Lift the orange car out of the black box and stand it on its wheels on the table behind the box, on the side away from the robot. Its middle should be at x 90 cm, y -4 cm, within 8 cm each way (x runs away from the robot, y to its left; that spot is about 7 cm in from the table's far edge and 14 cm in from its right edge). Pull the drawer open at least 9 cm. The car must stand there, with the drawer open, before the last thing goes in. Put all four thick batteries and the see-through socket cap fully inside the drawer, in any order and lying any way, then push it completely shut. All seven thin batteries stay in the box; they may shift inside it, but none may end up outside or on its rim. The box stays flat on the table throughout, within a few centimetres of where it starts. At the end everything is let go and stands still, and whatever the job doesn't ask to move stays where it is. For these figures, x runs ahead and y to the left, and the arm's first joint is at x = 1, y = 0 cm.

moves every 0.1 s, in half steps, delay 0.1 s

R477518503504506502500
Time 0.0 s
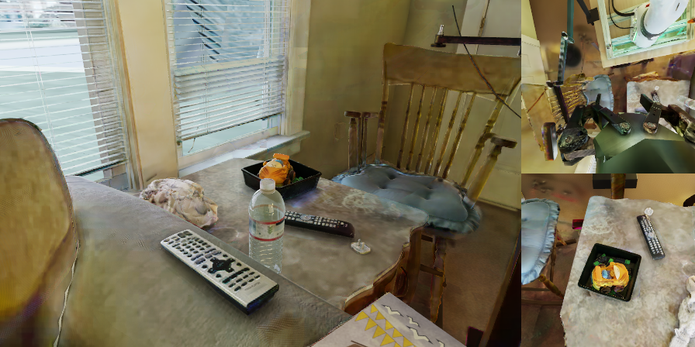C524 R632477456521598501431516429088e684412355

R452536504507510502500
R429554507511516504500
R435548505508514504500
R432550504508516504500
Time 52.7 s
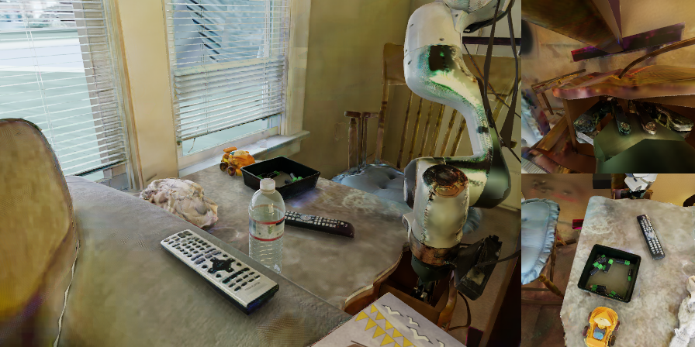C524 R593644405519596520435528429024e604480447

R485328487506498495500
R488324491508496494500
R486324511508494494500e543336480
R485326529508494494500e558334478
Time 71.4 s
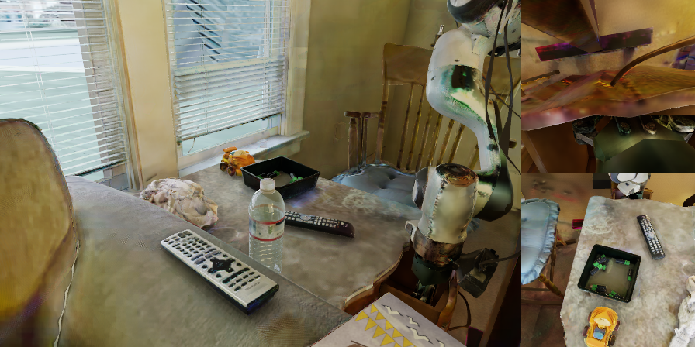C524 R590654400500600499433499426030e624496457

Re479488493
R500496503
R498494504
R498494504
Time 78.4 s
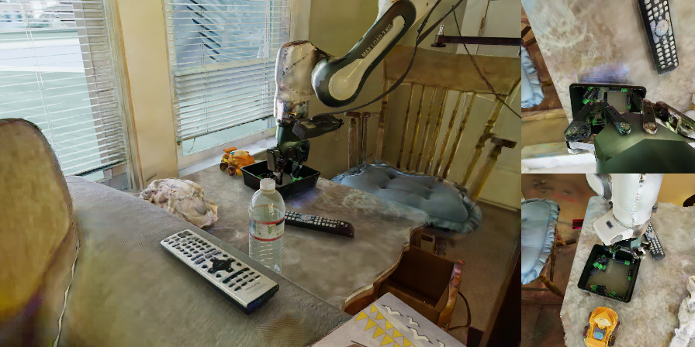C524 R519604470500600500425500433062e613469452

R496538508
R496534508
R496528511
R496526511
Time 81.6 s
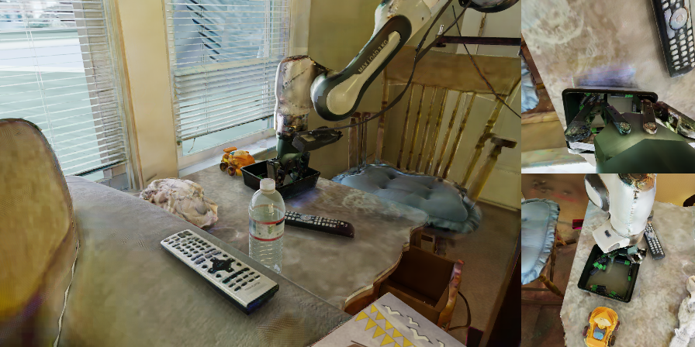C524 R520612471501600499425500433062e612475452

R493510501
R496506501500500500460
R498502501500500500460
R501500502500500500460
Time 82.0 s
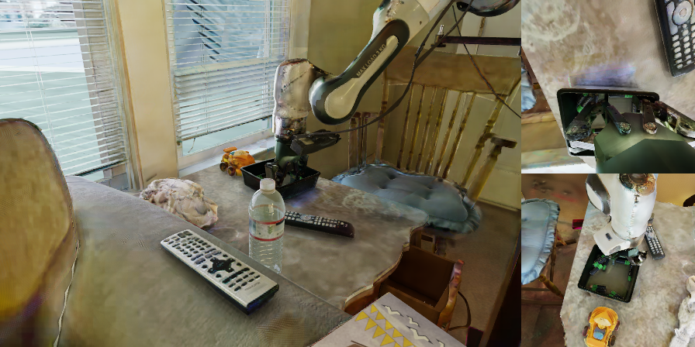C524 R518613471500600500426499433051e611477452

R507502499499500498460
R507496499499500498460
R507492499499500498460
R507470499
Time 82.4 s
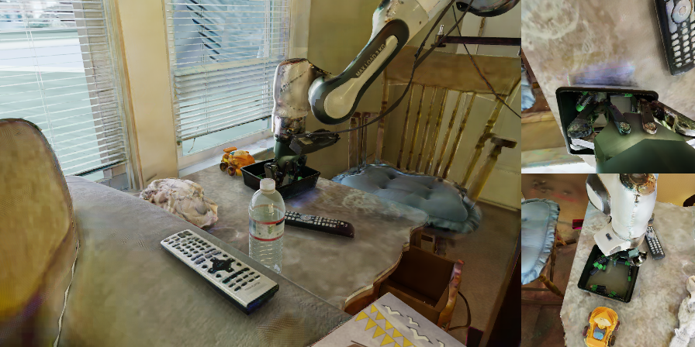C524 R518613471500600500426500433050e611476452

R507448499
R505400506
R504358512
R514374505
R525406496498500494490
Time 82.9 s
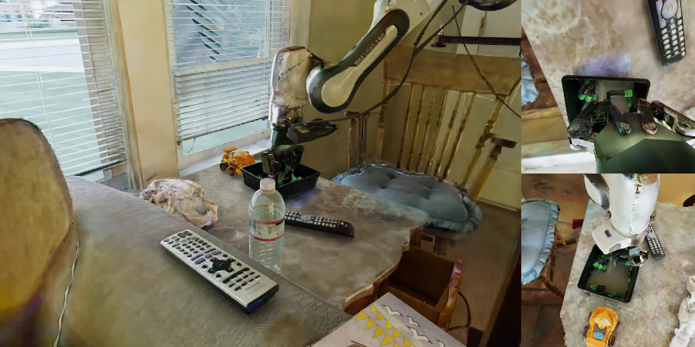C524 R515604474497600501425499433050e612473452

R532448483497500492490
R532476476495500494490
R529484475494500495490
R527484479494502495490
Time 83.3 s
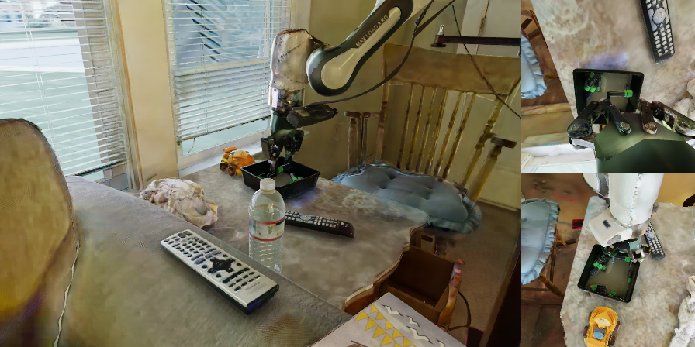C524 R515597475498600502426500433050e614467452

R522480486
R514480492
R506484495
R502492499
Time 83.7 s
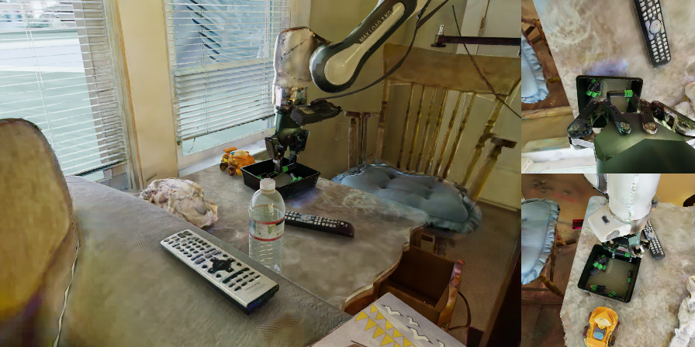C524 R518596473500600499425499434050e615465452

hold
R497504500
R496506501
R496506501
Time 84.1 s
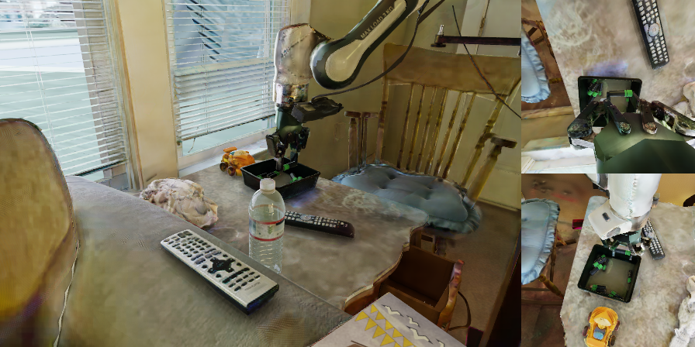C524 R519594472501600499425500434050e616463452

R497506502
R497506502
R497506502
R497506502
R497506502
R515504481503498500490
R537502459
R555500440504496499490
R553494451
R562484449507500499490
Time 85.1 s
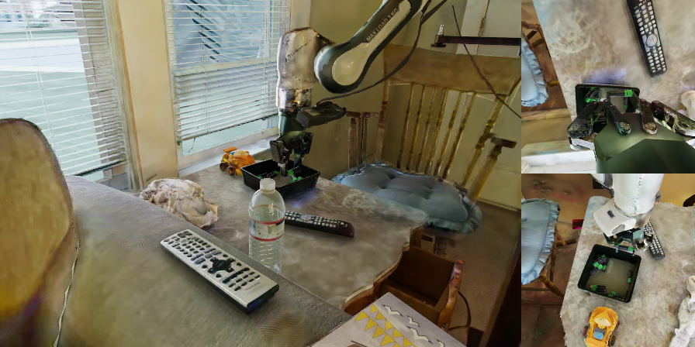C524 R523597465502600498427500432050e617461452

R569480449508500501490
R576478441510500500490
R566478451508500501490
R568478447508500501490
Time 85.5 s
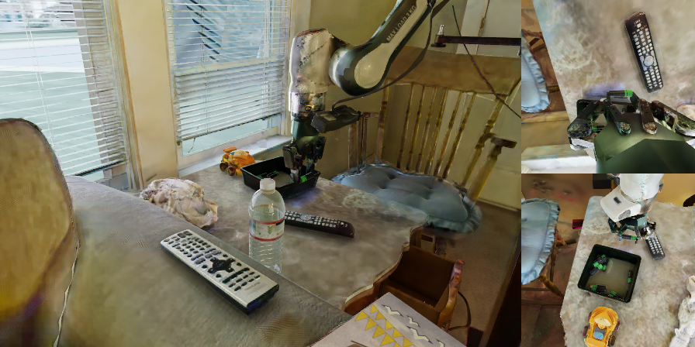C524 R531597457503600498428501431050e620456452

R570478446508500501490
R575478440510498500490
R563478451508500501490
R565478450508500501490
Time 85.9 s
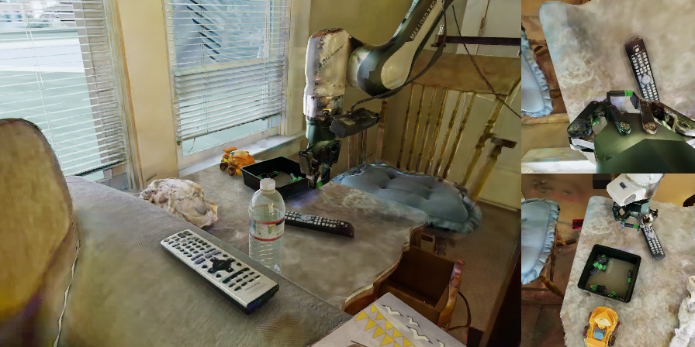C524 R540596448505600500429503429050e622450450

R565478447508500501490
R572478439508498501490
R560480451507500502490
R562478449507500502490
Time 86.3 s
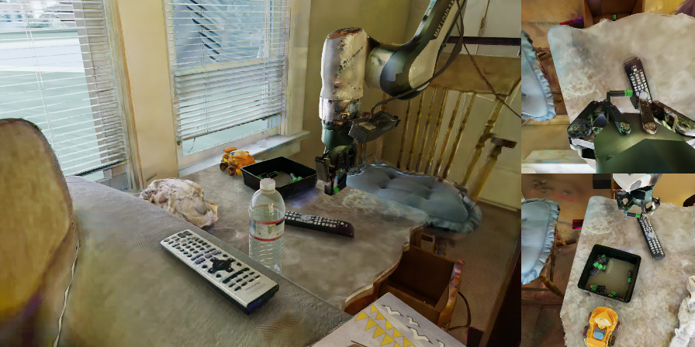C524 R547596440506600501430505429050e622445448

R564478448508500504490
R569478439508498504490
R558480450507500502490
R559478449507500502490
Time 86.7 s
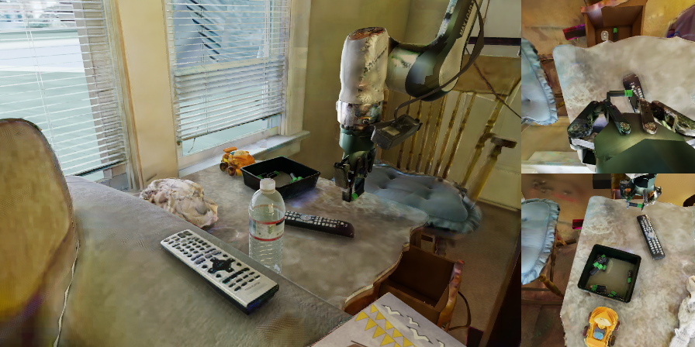C524 R557595430507600503431507427050e623440445

R560478446507498502490
R565480437507498502490
R554480448507498502490
R555486447507500502490
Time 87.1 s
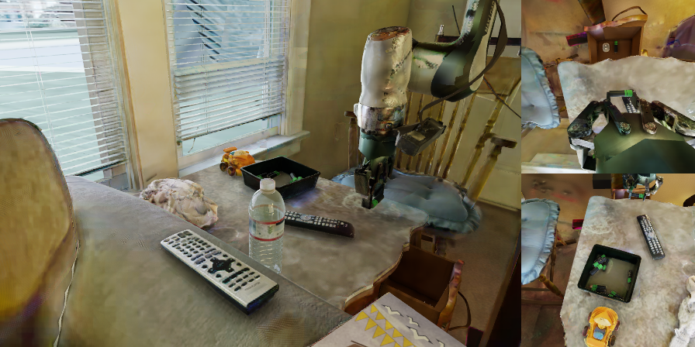C524 R565595422508600504433508427050e624437443

R558490448508500504490
R566496441506498505490
R553494451505498504490e497476480
R555504453
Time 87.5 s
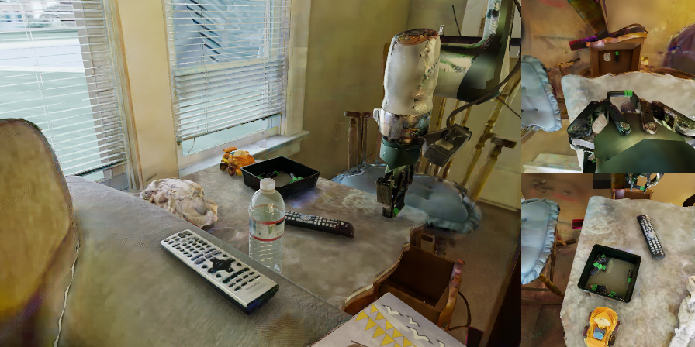C524 R573595415509599506434510426050e623435441

R556512454
R566524451
R554522458
R551538458
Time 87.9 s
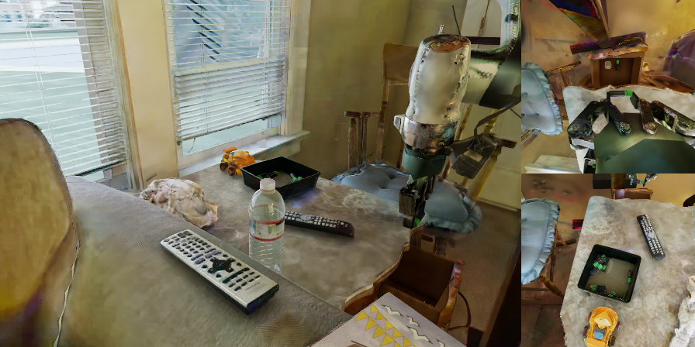C524 R582598408508599507434511425050e622436442

R545554460
R550568456
R536556462
R521568468
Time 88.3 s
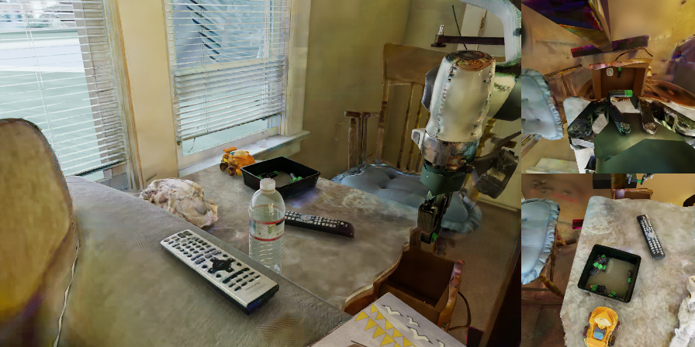C524 R590605404508599509435512425050e620442445

R504580479
R496592485
R495604484498504504490
R494610482495504504490
